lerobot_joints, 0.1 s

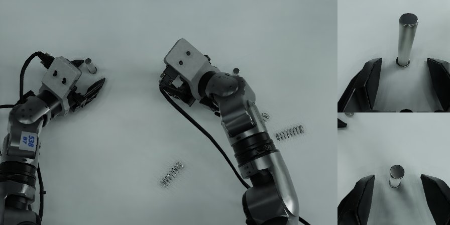R joints -56 -14 24 35 8 32 38, 380 -7 35, 40 62 -68, 83 -55 -1, 52. L joints -34 34 -10 34 -17 10 -35, 377 149 9, 68 -53 -50, -61 -79 1, 51. Camera 111 -13 969, 20 1 -98, 5 -100 0
{"right_j1.pos": -56.0, "right_j2.pos": -14.1, "right_j3.pos": 24.4, "right_j4.pos": 35.5, "right_j5.pos": 7.8, "right_j6.pos": 32.2, "right_j7.pos": 38.4, "right_grip.pos": 63, "left_j1.pos": -33.6, "left_j2.pos": 34.4, "left_j3.pos": -10.2, "left_j4.pos": 34.0, "left_j5.pos": -16.7, "left_j6.pos": 10.2, "left_j7.pos": -34.5, "left_grip.pos": 63}

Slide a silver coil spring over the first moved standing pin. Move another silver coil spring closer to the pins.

{"right_j1.pos": -55.5, "right_j2.pos": -15.3, "right_j3.pos": 24.1, "right_j4.pos": 32.5, "right_j5.pos": 8.4, "right_j6.pos": 34.3, "right_j7.pos": 39.1, "right_grip.pos": 64, "left_j1.pos": -32.4, "left_j2.pos": 35.3, "left_j3.pos": -9.4, "left_j4.pos": 30.7, "left_j5.pos": -17.4, "left_j6.pos": 11.3, "left_j7.pos": -34.8, "left_grip.pos": 63}
